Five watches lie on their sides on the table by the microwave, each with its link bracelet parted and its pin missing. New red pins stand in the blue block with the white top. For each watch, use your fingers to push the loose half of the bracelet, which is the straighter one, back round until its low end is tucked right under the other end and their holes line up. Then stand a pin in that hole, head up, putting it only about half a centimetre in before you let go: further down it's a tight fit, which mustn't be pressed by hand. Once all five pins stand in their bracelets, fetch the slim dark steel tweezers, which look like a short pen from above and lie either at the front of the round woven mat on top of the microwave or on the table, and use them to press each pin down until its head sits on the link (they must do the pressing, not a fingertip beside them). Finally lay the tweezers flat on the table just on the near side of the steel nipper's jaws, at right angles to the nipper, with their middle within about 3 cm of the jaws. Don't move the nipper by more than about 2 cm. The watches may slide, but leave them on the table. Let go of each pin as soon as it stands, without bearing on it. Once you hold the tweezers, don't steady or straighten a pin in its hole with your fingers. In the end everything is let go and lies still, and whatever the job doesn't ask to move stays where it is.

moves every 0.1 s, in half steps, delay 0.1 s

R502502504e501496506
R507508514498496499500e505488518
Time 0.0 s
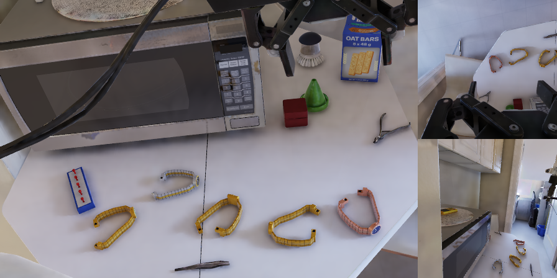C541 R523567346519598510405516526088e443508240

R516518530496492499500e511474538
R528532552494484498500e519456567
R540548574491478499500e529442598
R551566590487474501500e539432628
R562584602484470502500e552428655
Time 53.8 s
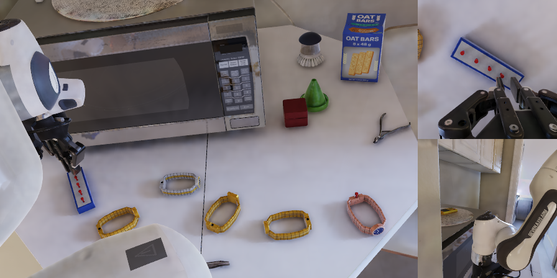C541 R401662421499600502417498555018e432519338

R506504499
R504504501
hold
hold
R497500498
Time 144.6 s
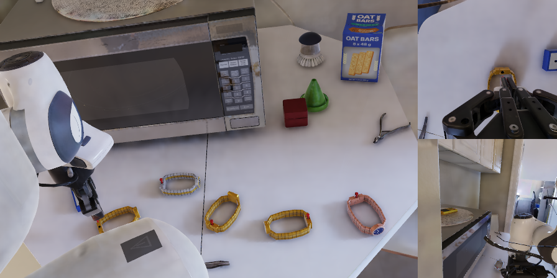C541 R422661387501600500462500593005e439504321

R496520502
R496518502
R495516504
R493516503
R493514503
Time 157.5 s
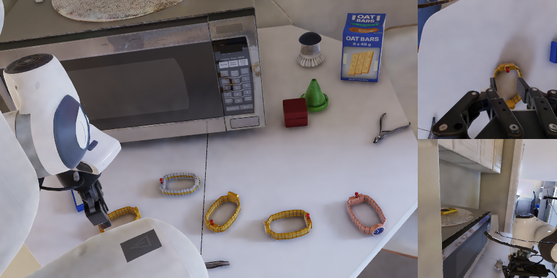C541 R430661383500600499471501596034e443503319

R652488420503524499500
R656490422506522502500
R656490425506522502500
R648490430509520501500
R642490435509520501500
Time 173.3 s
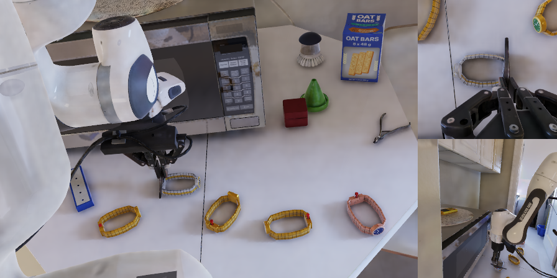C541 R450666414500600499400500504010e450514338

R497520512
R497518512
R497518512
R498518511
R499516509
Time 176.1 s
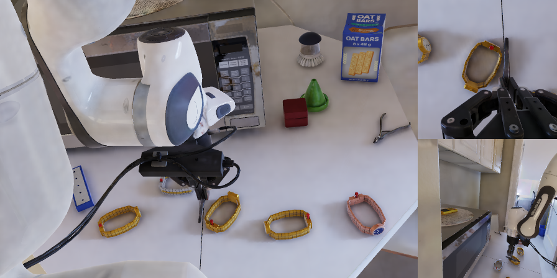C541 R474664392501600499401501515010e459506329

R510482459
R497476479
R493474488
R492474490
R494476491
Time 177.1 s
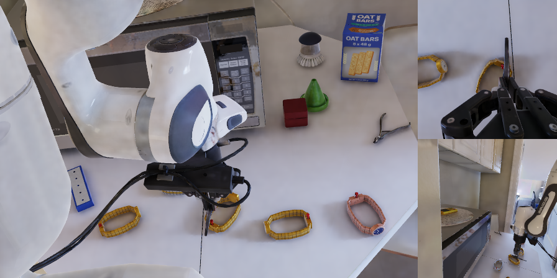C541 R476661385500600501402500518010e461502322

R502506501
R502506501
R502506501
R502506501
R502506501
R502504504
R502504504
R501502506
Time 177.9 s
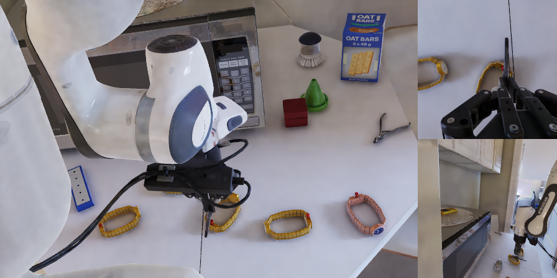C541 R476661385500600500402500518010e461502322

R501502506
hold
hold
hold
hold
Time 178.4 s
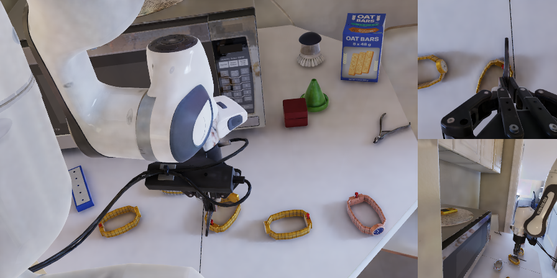C541 R477662386500600500402500518010e461503324

hold
R502506497
R505514496
R505518496
R503520499
R503520502
R503520507
R503520507
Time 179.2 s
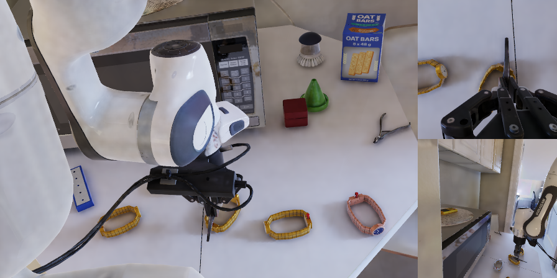C541 R477665384499600498402500518010e461504326

R503520507
R503520507
R504520505
R503516507
R503512507
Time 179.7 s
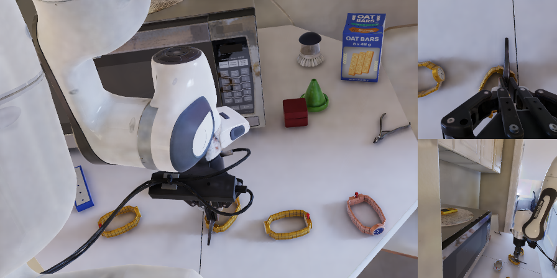C541 R477667384499600498402500518010e461505328

R504512505
R502512504
R502512504
R503512502
R502512501
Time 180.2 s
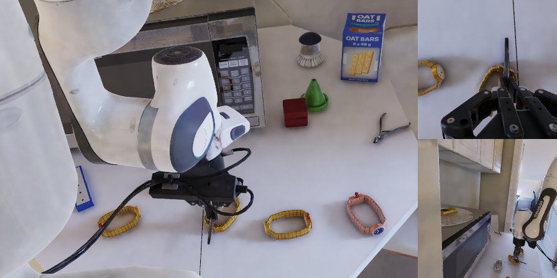C541 R477667385499600499402499518010e461506328

R503512499
R501512498
R502512497
R502512497
R502512497
R502512497
R501502498
R501494498
R501478498
R501460498
R525448497501510498490
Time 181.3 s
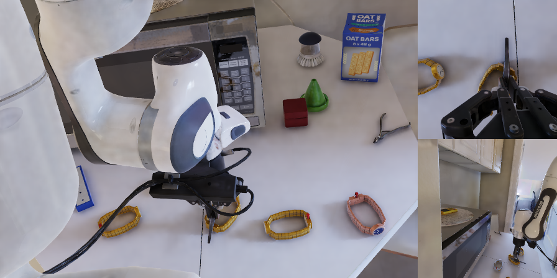C541 R477667385500600500402500518010e462505327

R549438494500518500490
R590444487500528500490
R621452483499532502490
R643464481499534502490
R655474482496532502490
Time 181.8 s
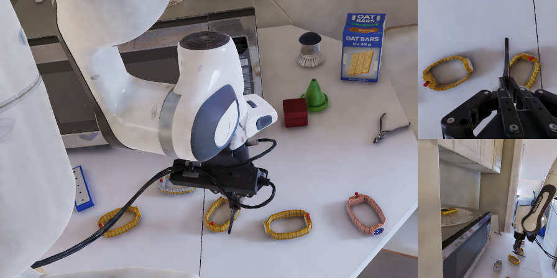C541 R494661385501600501405501532010e466504324

R650484486498530503490
R642496490498530503490
R613512495498530503490
R585524498496530502490
R547522502496520502490
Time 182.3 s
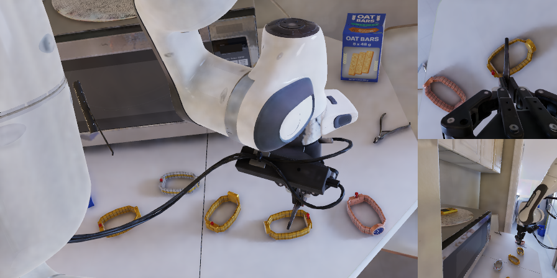C541 R519660382501600501413500549010e473505325

R518512505496512502490
R501502506498506503490
R497494505
R495490504
R493488503
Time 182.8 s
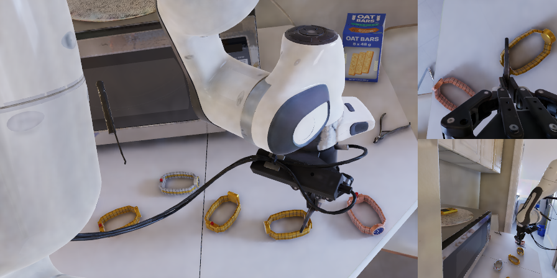C541 R524664382501600500415501553010e476508329

R493488503
R494490501
R496490499
R496492499
R497494498
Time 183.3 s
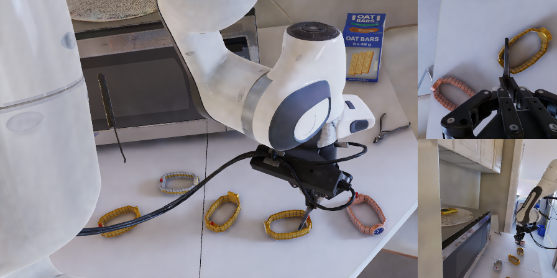C541 R523663383500600500416500555010e476508329

R498496496
R498498496
R499500494
R499500494
R499500494
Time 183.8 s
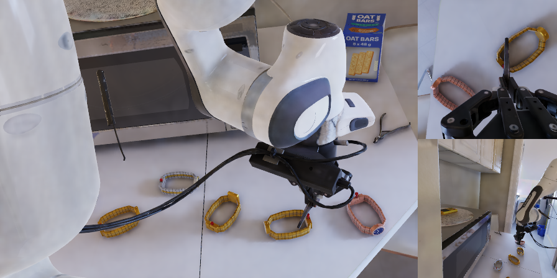C541 R523662383499600500416500555010e476508328

hold
hold
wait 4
R503508499
R504516501
R504520501
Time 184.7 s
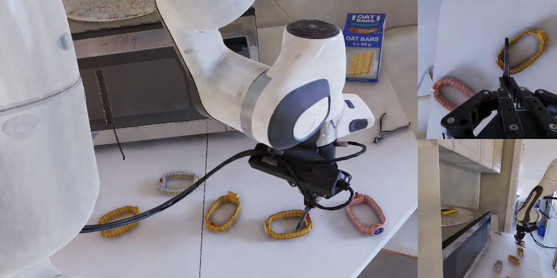C541 R522662382499600500416499555010e476507328

R503524502
R505526503
R504530505
R506532506
R506532506
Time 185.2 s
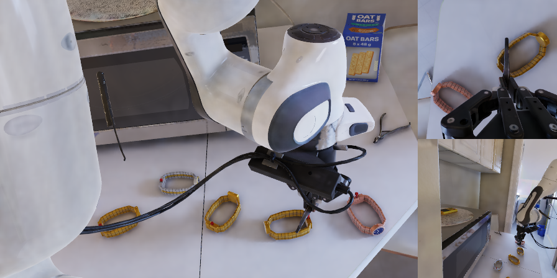C541 R522664381499600499417499555010e476508328

R506532506
R507532507
R507528507
R507524507
R508522510
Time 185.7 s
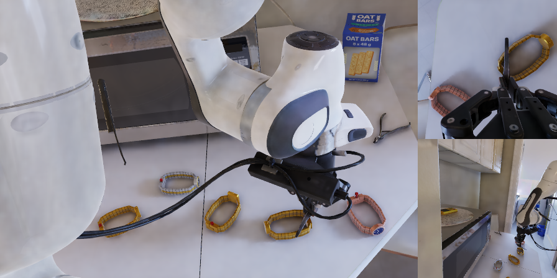C541 R522666381499600499417500555010e477509330

R508518510
R508518510
R506518509
R507514507
R504514505
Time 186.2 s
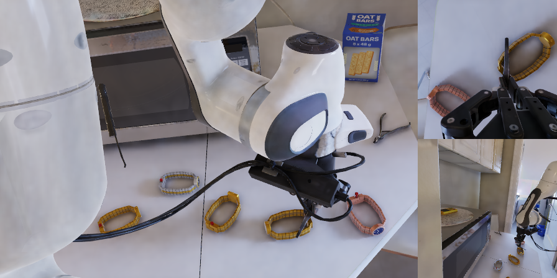C541 R522667382499600500416499555010e477510330

R503514502
R503514499
R503514499
R503514499
R503514499
R503514499
R503514499
R503514499
R503514499
R502504501
R502494501
R502478501
R502460501
R530448512498504499490
R555438522497510501490
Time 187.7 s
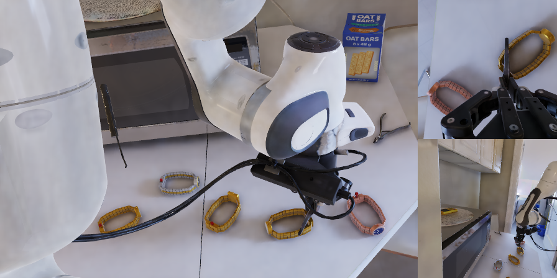C541 R524665383501600501416500554010e478510330

R592448534497514501490
R624464545496516502490
R618490539496516502490
R605518533493516503490
R563526520493510503490
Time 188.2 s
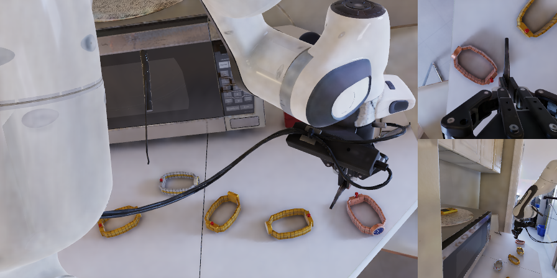C541 R543660390501600503421499562010e481512332

R529520514493506503490
R504508512495504504490
R493496510497504505490
R491488506497504505490
R492486505497504505490
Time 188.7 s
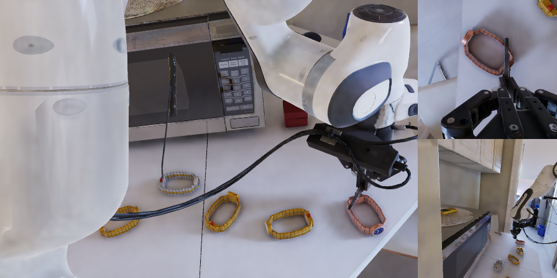C541 R548664391502600501422501562010e485517336

R494486501
R496488499
R496490495
R497492493
R499494494
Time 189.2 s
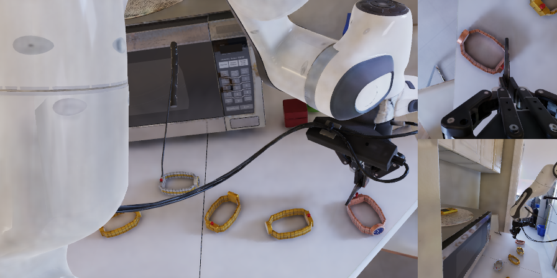C541 R547663392499600500423499564010e485517336

R499496494
R499498494
R497498493
R497500493
R496500495
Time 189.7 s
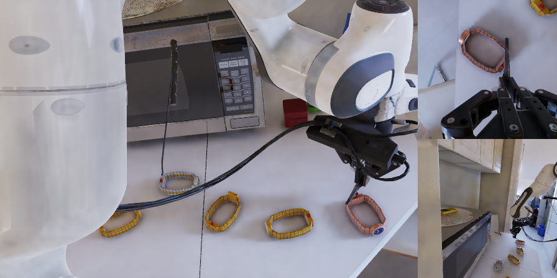C541 R547662392499600500423500564010e484516336

hold
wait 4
R504508501
R506516502
R506520502
R508524503
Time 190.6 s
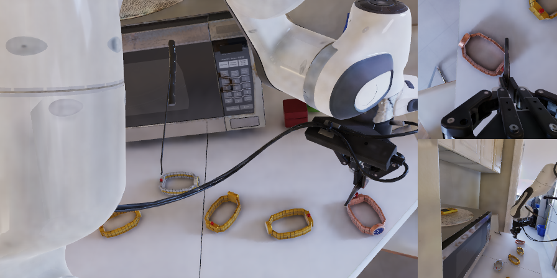C541 R547662391499600499423500564010e484516335

R507528504
R508532505
R510534507
R509534508
R508534510
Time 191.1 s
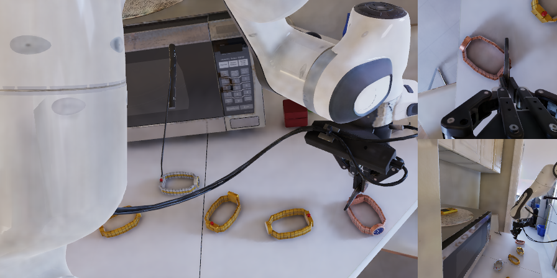C541 R546665390499600498423501564010e485517336

R508534510
R510530511
R510526511
R510522511
R508520513
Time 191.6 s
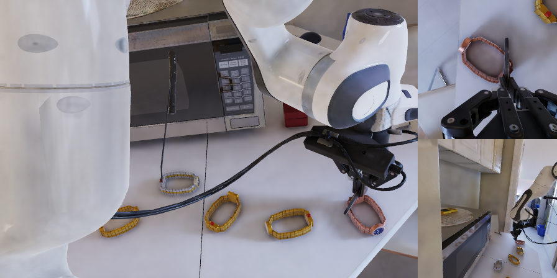C541 R546666390500600498423501564010e485518337

R508520513
R510518511
R506518509
R506518506
R504518505
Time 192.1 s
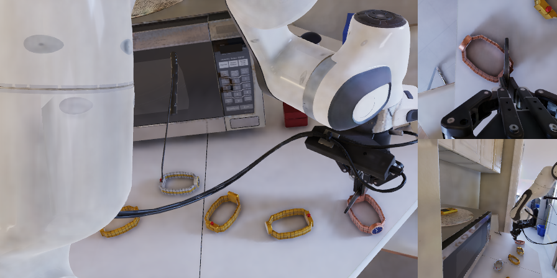C541 R547667391500600500424500565010e486518337

R502518504
R502518501
R500518500
R500518500
R500518500
R500518500
R500518500
R500518500
R500506500
R500494500
R500478500
R500460500
R503450507500526500490
R506440513500554500490
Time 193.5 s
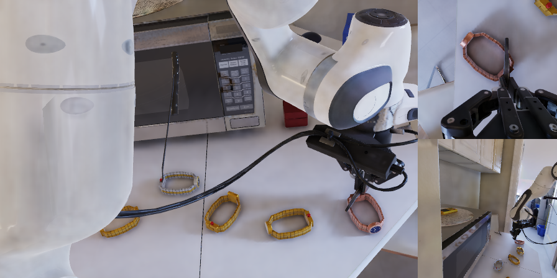C541 R548666392500600501425500566010e485518337

R510440528499578502490
R512444541498588503490
R521454559498592503490
R531466570498596503490
R540482578495596504490
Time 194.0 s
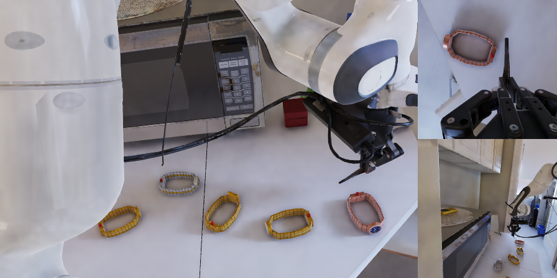C541 R552658399501600502468498595010e483519339

R545494582495596504490
R546506580495596504490
R544512579494596501490
R537520567494596501490
R531524558494596501490
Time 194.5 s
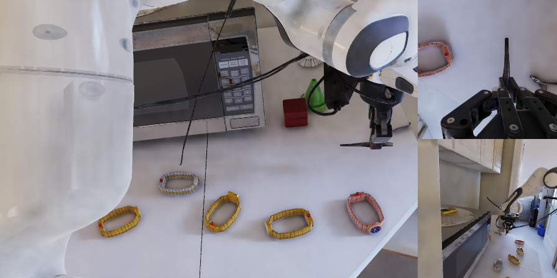C541 R560660413500600502528498596010e483529347

R521522545493596503490
R516516534493596503490
R509502523496568502490
R505492515496542502490
R499484509496520502490
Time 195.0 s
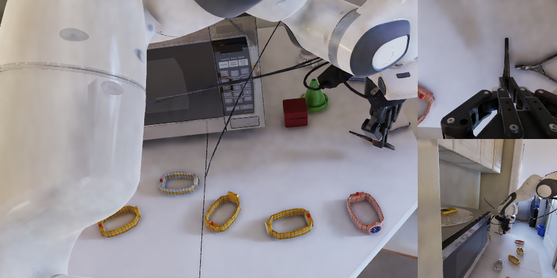C541 R563666418501600502570498571010e484538353

R497478505496510502490
R495476504496506502490
R493478503496504502490
R493482503
R492488502
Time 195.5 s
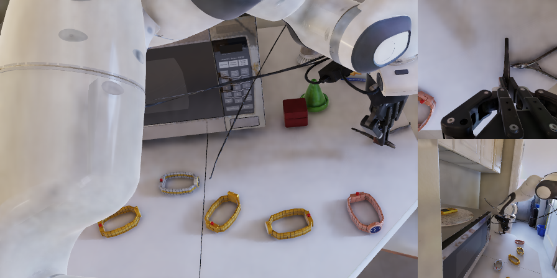C541 R564664419501600500573499568010e483539354

R496494499
R497498498
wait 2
R499512497
R498526496
R499534497
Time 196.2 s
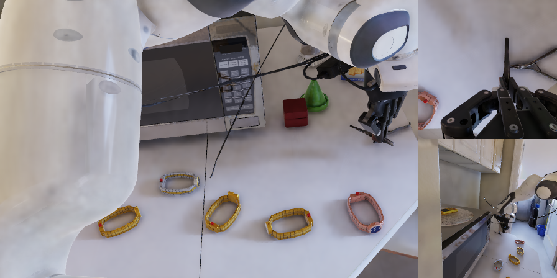C541 R563664419500600499574500568010e482540354

R501540498
R502538501
R504534505
R508528510
R511526512504496498490
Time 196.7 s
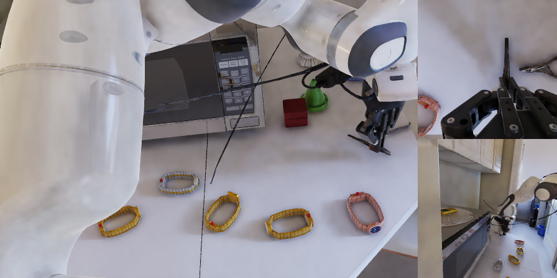C541 R561668417499600497574502567010e482542355

R513520513507496497490
R513518513507496497490
R513514513507496497490
R511512512505496496490
R511510512505496496490
